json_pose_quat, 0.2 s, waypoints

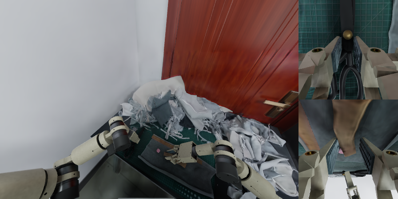R 380 -120 38, 23 54 -81, -92 39 -1, 31. L 471 87 39, 27 -15 -95, -49 -87 0, 18. Base. Camera 121 -2 674, 77 0 -63, 0 -100 1
{"right": {"position": [0.380, -0.120, 0.038], "rotation": [0.258, -0.528, 0.791, 0.169], "gripper": 0.031}, "left": {"position": [0.471, 0.087, 0.039], "rotation": [0.039, 0.956, -0.248, 0.151], "gripper": 0.018}, "base": [0.000, 0.000, 0.000]}

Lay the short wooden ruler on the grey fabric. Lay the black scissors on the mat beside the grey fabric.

{"right": {"position": [0.380, -0.120, 0.035], "rotation": [0.257, -0.524, 0.793, 0.176], "gripper": 0.009}, "left": {"position": [0.479, 0.087, 0.034], "rotation": [0.038, 0.956, -0.248, 0.150], "gripper": 0.002}}
